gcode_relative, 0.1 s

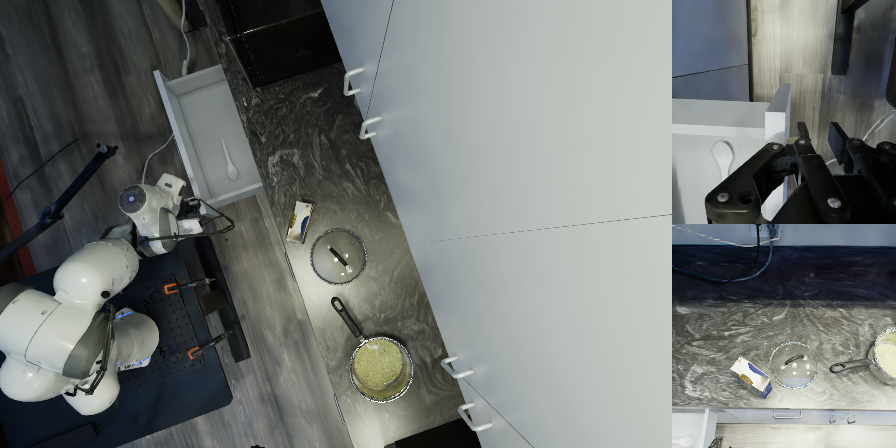R 286 301 -39, 9 -4 -100, -100 1 -9, 26. Camera 662 19 1404, 2 6 -100, 93 -36 0

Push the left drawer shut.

G91 G1 X15.6 Y0.0 Z-2.3 A-0.8 B-4.7 C0.3 S25.1
